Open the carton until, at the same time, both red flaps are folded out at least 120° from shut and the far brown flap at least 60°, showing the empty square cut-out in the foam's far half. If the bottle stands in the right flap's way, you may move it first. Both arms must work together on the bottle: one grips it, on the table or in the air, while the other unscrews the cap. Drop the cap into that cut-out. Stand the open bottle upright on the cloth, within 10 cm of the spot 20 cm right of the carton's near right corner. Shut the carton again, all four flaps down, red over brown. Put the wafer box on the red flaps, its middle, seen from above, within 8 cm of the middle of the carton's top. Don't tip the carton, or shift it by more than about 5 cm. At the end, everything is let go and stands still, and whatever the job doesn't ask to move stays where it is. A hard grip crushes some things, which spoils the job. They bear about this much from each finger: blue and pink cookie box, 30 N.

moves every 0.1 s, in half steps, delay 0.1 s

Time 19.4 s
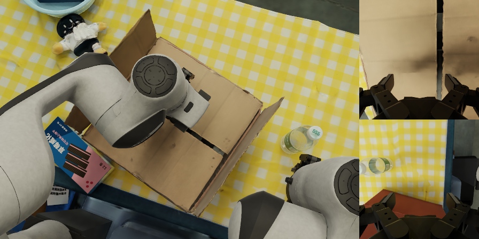C578 R554699256502600500465500406085e513614144 L494723312507599513439515422085e414607230

L518514503494492495500
L518512503494492495500
L518512503494492495500
L514512504495494497500
L512510505
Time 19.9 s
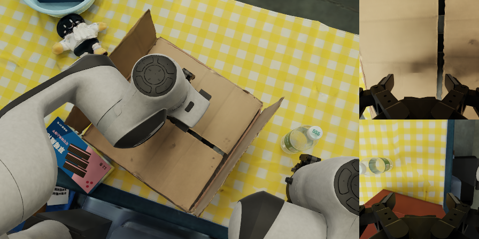C578 R554699256502600500465500406085e513614144 L494724312508599512441514421085e415607231

L511504507
L508500506
L506496505
L501496502
L498496499
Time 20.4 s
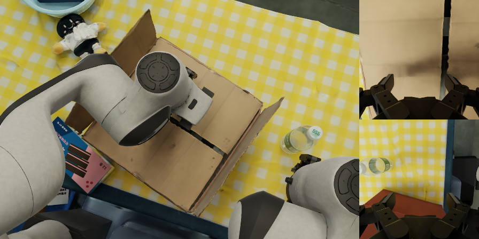C578 R554699256502600500465500406085e513614144 L496725313509599511442514420085e417608232

L497498497
L497498497
L497498497
L497498497
L497498497
L497498497
L497498497
L497498497
L498502499
L498506501
L501510502
L501514504500498500500
L502518506
L502522508
L502520508
L502518508
L505514509
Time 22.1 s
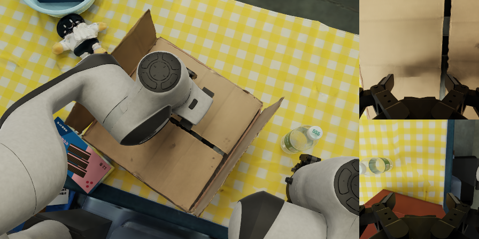C578 R554699256502600500465500406085e513614144 L496726312508599510442513419085e418608233

L505510509
L505510509
L505508509
L505508509
L504508505
